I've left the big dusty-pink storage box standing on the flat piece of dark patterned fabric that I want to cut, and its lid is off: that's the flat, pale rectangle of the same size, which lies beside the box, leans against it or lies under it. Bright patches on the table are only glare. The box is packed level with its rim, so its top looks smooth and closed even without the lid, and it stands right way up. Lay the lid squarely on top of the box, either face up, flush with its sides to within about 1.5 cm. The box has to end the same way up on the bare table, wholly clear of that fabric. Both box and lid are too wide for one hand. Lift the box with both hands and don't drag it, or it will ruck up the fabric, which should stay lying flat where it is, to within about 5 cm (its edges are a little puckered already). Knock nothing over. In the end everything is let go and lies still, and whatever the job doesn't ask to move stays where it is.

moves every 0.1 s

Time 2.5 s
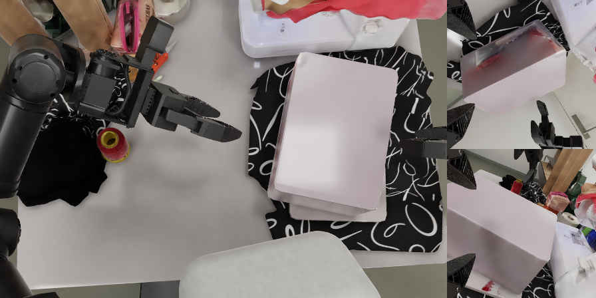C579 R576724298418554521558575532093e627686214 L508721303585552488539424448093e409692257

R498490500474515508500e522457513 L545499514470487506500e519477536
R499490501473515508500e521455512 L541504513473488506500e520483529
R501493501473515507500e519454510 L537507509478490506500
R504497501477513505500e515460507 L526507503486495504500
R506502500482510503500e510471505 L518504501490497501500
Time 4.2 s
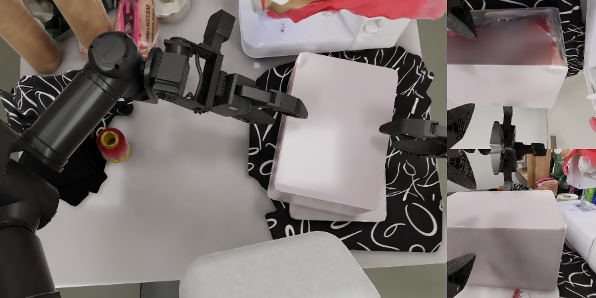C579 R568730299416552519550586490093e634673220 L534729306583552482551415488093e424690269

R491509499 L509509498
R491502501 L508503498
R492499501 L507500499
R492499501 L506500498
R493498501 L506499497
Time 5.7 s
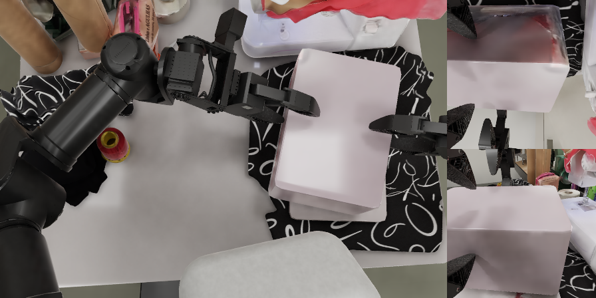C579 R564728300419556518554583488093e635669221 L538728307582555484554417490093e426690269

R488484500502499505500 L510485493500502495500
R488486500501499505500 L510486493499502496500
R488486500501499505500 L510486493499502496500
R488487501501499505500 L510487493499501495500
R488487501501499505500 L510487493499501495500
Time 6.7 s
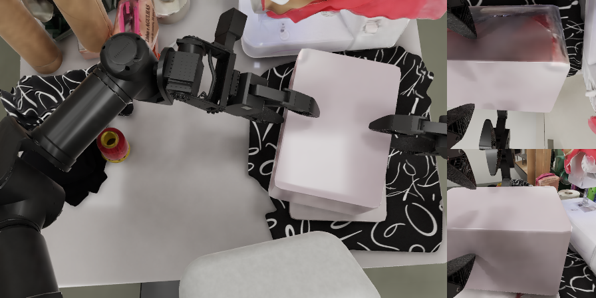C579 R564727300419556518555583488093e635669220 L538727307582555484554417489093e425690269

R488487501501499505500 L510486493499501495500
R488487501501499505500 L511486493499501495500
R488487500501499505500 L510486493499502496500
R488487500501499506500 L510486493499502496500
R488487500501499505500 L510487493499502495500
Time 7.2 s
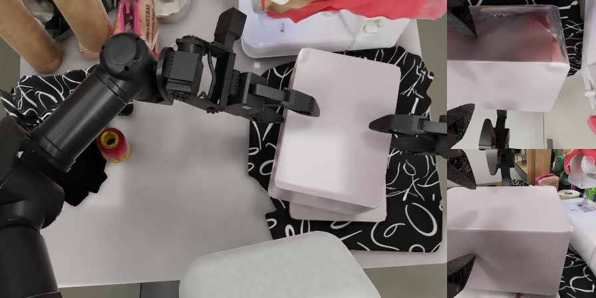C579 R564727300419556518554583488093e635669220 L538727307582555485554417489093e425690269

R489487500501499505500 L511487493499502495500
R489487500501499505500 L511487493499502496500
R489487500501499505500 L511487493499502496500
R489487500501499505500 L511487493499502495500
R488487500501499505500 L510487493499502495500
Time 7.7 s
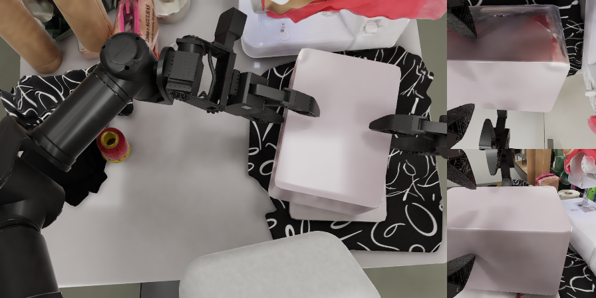C579 R564727300419556518555583488093e635668220 L538727307582555484554417489093e425690269

R488487500501499505500 L510487493499502495500
R488487500501499505500 L510487493499501496500
R489488501501499505500 L511487494499501496500
R488488500501499505500 L510487493499502495500
R488488500501499505500 L510487492499502495500
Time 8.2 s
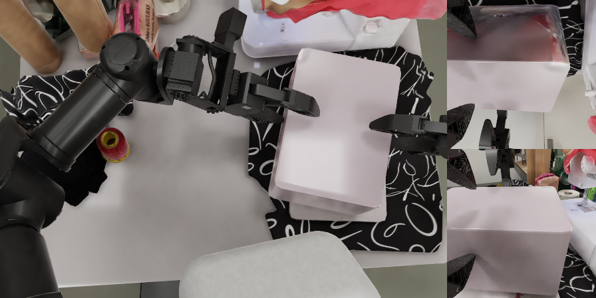C579 R564727300419556518555583488093e635668220 L538727307582555484554417489093e425690269

R488488500501499505500 L510487493499502495500
R488487500501499505500 L511487493499502495500
R488481500501499505500 L511481493499502496500
R488475500501499505500 L511474493499501496500
R482474499502498505500 L505472492500501495500
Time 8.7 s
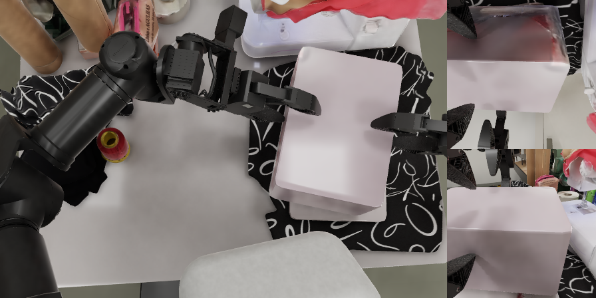C579 R564724300419556519555583488093e635667220 L537725307582556485555417490093e424690269

R476477498502497505500 L498475490500501495500
R469481495501497506500 L491481488499501495500
R466485494501497506500 L488485486499501495500
R464487492501496505500 L486488485499500495500
R464488493500496505500 L486488486499500495500
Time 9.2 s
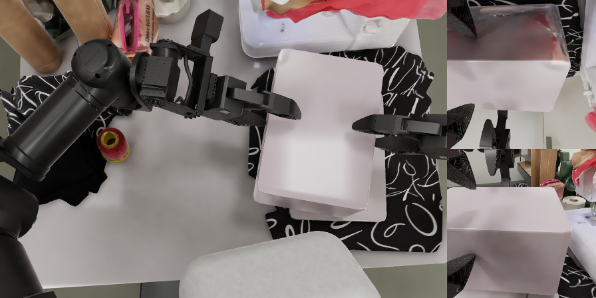C579 R554722299419556516555583490093e635668220 L528722304582555487555417491093e415689264

R463488493500497505500 L486487487499500495500
R463487493501497506500 L486487487499500495500
R464487491501496506500 L486487486499500495500
R464488491500496505500 L486488486499500495500
R464488491500497505500 L486487486499500495500
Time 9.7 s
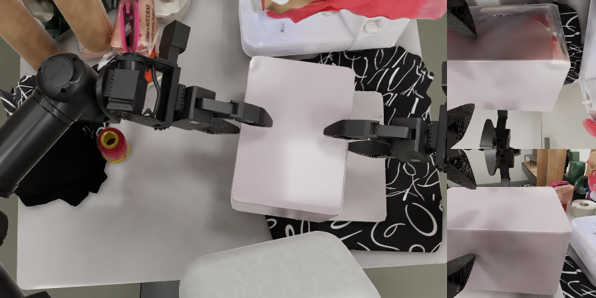C579 R542723297418556514555583491093e634672222 L515723301583555490555417492093e405687257

R464487492501497506500 L486487486499500495500
R464488491500496506500 L487487486499500495500
R464488491500496505500 L487488486499500496500
R464487491501496505500 L487487487499500495500
R464486491501496506500 L486487487499500495500
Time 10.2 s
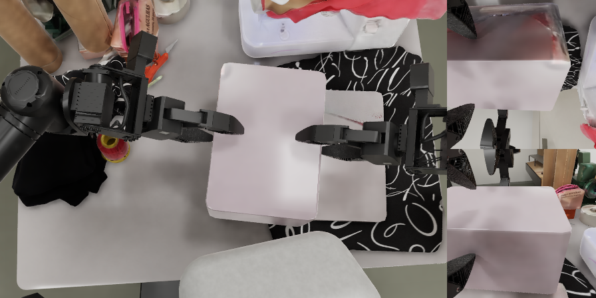C579 R531723294418556512555583493093e631677224 L503723298583555492555417494093e395683250

R464487490500496505500 L486488487499500495500
R464487490500497505500 L487488487500500495500
R464486490500497506500 L487489487500500496500
R464487489500496505500 L487489487499500496500
R464487489501495505500 L487489487499500495500
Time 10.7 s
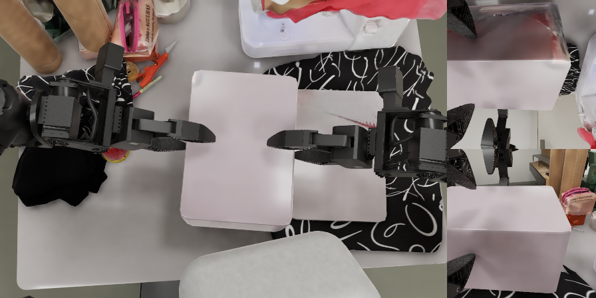C579 R520723292418556510556583494093e627682227 L493723295583556494556417496093e388678243

R464486490501496505500 L487489487500500495500e490493484
R464487490500496505500 L487489487500500495500
R464487489500496505500 L487488487499500495500
R464486489500496506500 L487488488499500495500
R465486488500496505500 L488488488499500495500
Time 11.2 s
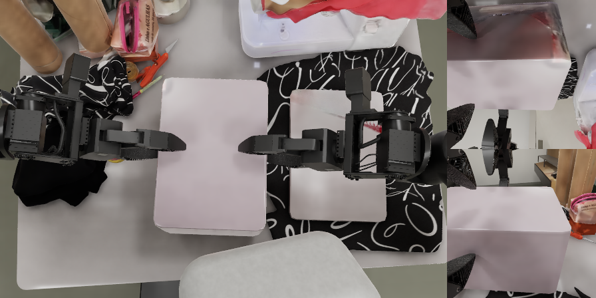C579 R506723290417556506555583496093e621689232 L479723291583555497555417497093e382671234

R465487489500496505500 L488488488499500495500
R464487488501496505500e481517508 L488488488500500495500
R465488488500496505500 L488489488500500495500
R465488488500496505500 L488490488499500495500
R469491489500496505500 L493493489499500495500
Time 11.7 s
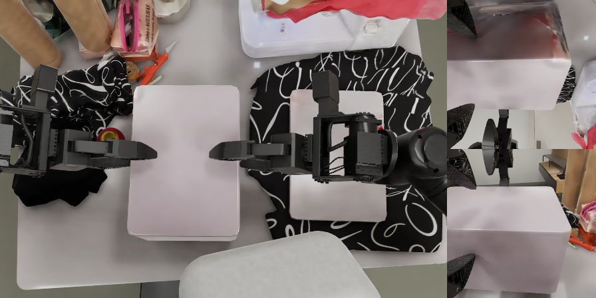C579 R495724287417556504556583498093e614695235 L467724288583556500556417498093e378661229

R474494490500497505500 L497496491499500495500
R480497492500498505500 L503498492499500495500
R483498493500498505500 L507499494499500495500
R486499493499498505500 L510499495499501495500
R488499493499498505500 L511500495499501495500
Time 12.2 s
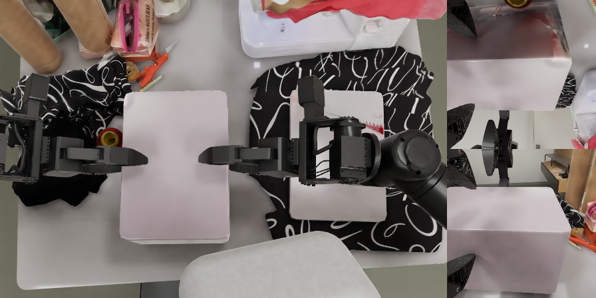C579 R491729287417556503556583499093e611698236 L464729286583556500556417499093e377659227

R489500494500498505500 L512500496499501494500
R489500494500498505500 L512501497499501494500
R490500494499498505500 L512501497499501494500
R490499494499498505500 L511500497500500494500
R495497494500499505500 L505497498500500495500
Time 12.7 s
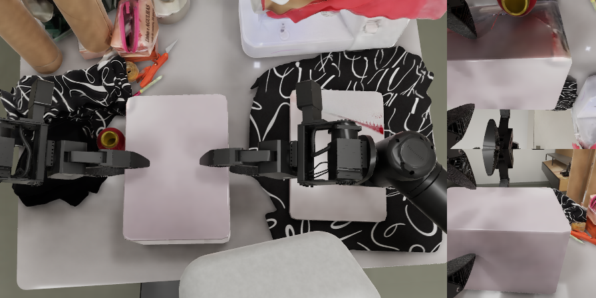C579 R491735287416555503555584499093e610699235 L464734286584555500555416499093e378663228

R500495493500499505500 L500496497499501496500
R505495495500499504500 L496496499499500496500
R509498500 L491499502
R508502500 L492502501
R503501501 L496502500
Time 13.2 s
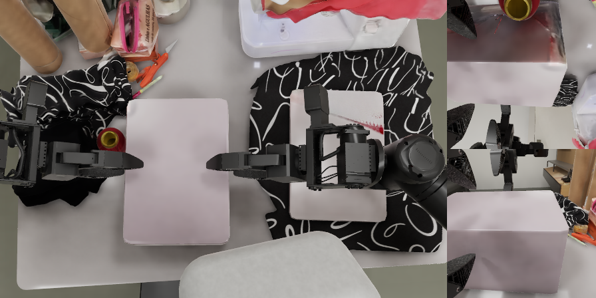C579 R493734285414551502551586500093e613698233 L462734286586551499551414499093e378663227

hold
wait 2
R507494500500499499500 L492494499500500501500
R515488500500498498500 L485488498500499502500
R517471503501499492482 L490471499501499508482
R515457504501500487482 L498459499500500513482
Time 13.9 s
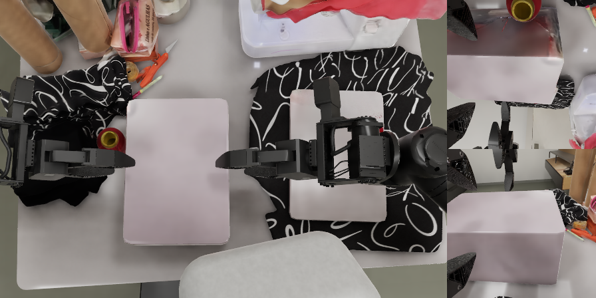C579 R499727285419559500559581499086e616693235 L458726285582558501558418501086e376654227

R525461505502499491485 L522466503501501511485
R540478508502500494494 L541481507501501507493
R530494509501502496500 L534490503
R529496508500501498500 L537491506502502500500e510545510
R539497506500500498500 L547495510501501503500
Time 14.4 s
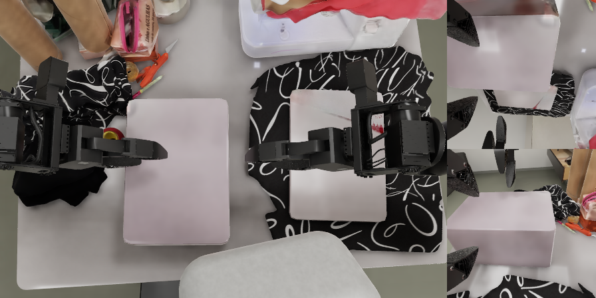C579 R515718287424565500565576500075e624683235 L473719288573568500568427501075e379664230

R549498514501502497500 L562492508
R548498511 L560495507501502500500
R548499511500502498500 L559496506
R548500512500503498500 L560496506500503500500
R547500511 L558498506500503501500
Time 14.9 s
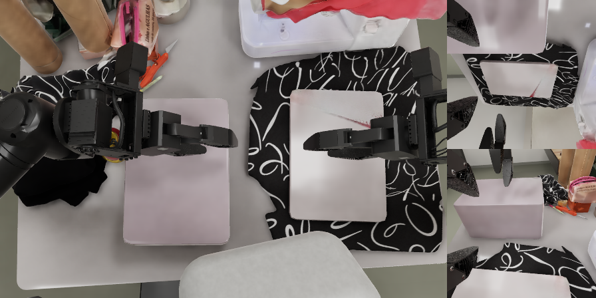C579 R539717291426567501567574499075e631673229 L503718293572570499570428499075e394686244

R548501511500502498500 L558497507501502501500
R548501511500502497500 L558498507500501501500
R547499512 L558499507500502501500
R547502512500502499500 L557502507500502502500
R547504512500502498500 L557503507500501503500
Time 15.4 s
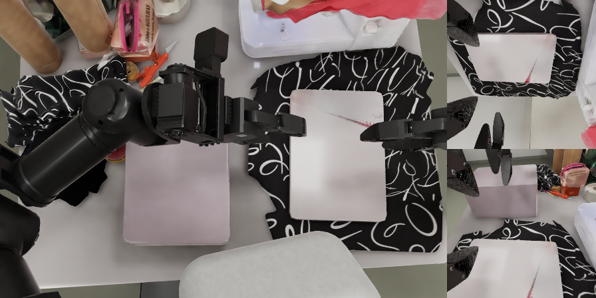C579 R561719294428569501569572498075e633668229 L528719297569572499572431498075e415695258

R540514511 L549515505500502504500
R532523510501502499500 L542526504500502506500
R518538506e494512504 L522542502500501508500
R507548503e494513501 L507550498500501509500
R507551500 L495554499499500509500
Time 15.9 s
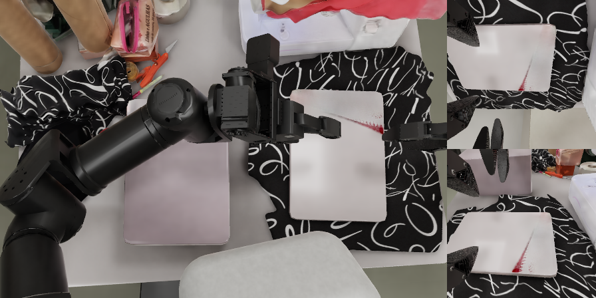C579 R576737298430571503571570498075e630674231 L544737300559580499580441496075e432698265

R509550499 L493550497499500508500
R508537499 L493538498500500506500
R505526499 L495527497499501504500
R502512500e502495501 L498514498
R499504499e504492501 L500505499
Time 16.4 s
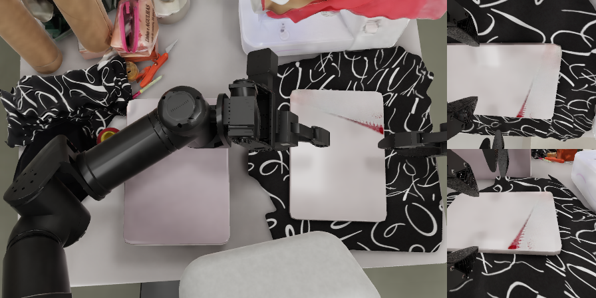C579 R579752298429571504571571497075e628679231 L541751299553585498585447497075e433700263

R501501498
hold
hold
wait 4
R497506500 L499510499
R494512500 L499519499
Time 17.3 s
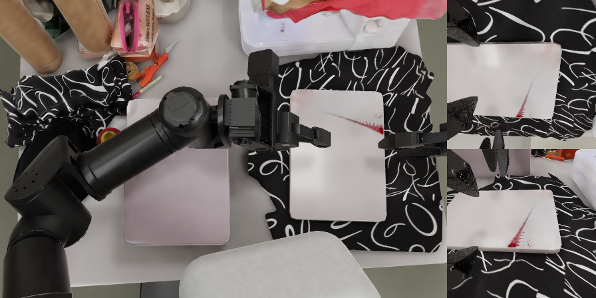C579 R579753298430571504571570498075e628678232 L541753299553585498585447496075e433700263

R493516498 L499523497
R495516497e500497503 L500521497
R496515498e501495503 L501518497
R498515496 L502516498
R494508499 L505509498
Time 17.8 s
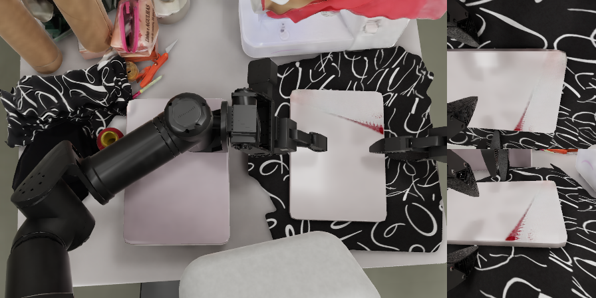C579 R577760297430571503571570498075e628678232 L542762299553585498585447496075e435702262

R490502500 L508504498
R489500500 L510501498
R489500501e501496503 L510500499
R490490500e504491502 L508489499500499498500
R492480499 L506478499500499496500
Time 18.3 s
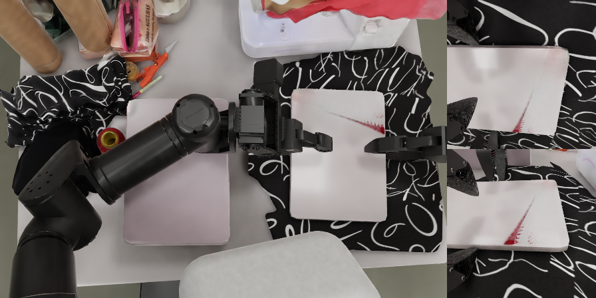C579 R575759297431573504573569497077e628677232 L544762299552585498585448497077e437702262

R492469500500499503500 L506466498500500493500
R492464501500499503500 L506462498500500492500
R492462502501499503500 L505461498500500492500
R492462502501499503500 L505461497499501492500
R491462502501499503500e507481500 L505461497499501493500
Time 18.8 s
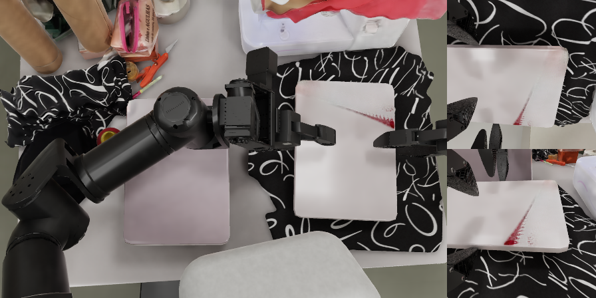C579 R575746297431573503573569496077e631671231 L544747299559580498580441498077e432701262

R491462502501499503500e507480500 L504460498500500493500
R492463499 L505458498500500492500
R492463499 L505459498500501493500
R492463500500499503500 L505459499500501494500
R492463500501499503500 L504459499501500493500
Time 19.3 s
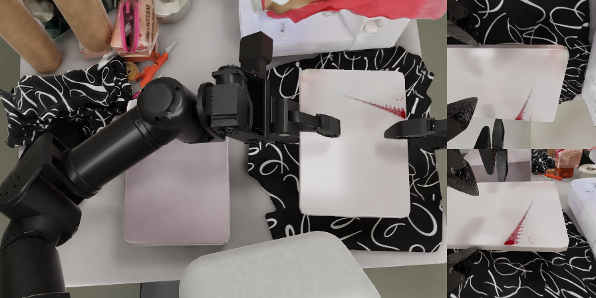C579 R575727298431573504572569496078e634662231 L543728299566575498575434498077e429699263

R492466499501499503500 L504463498501500493500
R491470499500498503500 L504467497500501495500
R491481499500499503500 L504479498500501496500
R492491500e501495501 L505488499500501497500
R492495498 L505494496
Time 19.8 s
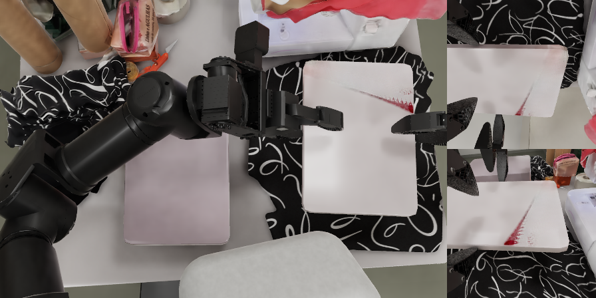C579 R575719298431572504572569496078e635658230 L543719299569572498572431498077e428697264

R492495499500498502500 L505495497
R492495499500498503500 L505495496
R491495500500499503500 L505495497
R491495500 L504495497
R491495499 L504495496
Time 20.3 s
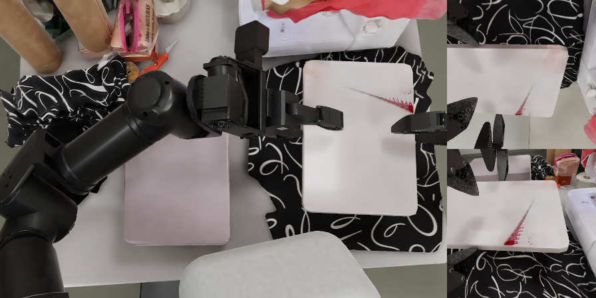C579 R575719298431573504573569497078e635658230 L543719300569572498572431498077e428697264

R492494499500499503500 L505495496
R492495499500499503500 L505495496
R492495499500499503500 L505495496
R492495499500499503500 L505495496
R492495499500499503500 L505495496
R483495497500498503500 L496495495
R475495496500498503500 L488495493
R467494494500498503500 L480495492
R463495492500498503500 L476495491500500498500
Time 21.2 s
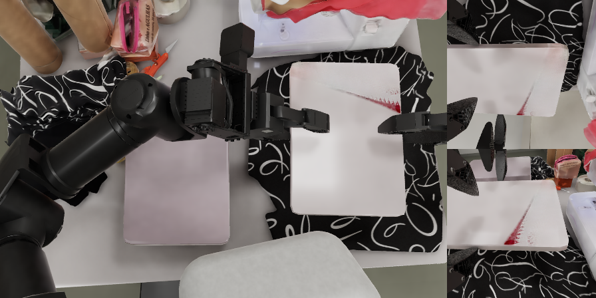C579 R569719298432573504573569497078e635658230 L538719299569572498572431498077e423697262

R461495490500498503500 L474496491
R461495490499498503500 L474496491
R461495490499497503500 L474495491
R460496490500497503500 L473495491
R460496490500497503500 L473496492500499498500
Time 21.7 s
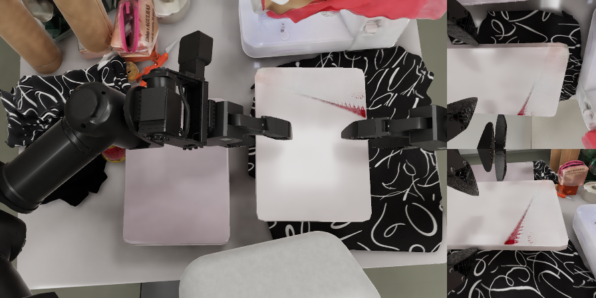C579 R552719295431573504573569498078e635659230 L521719296569572499572431498077e409694255

R461496489499497503500 L474496492
R461496489499498503500 L474496491
R461495490499498503500 L473496491
R460495489499497503500 L473496491
R460495489499497503500 L473496492
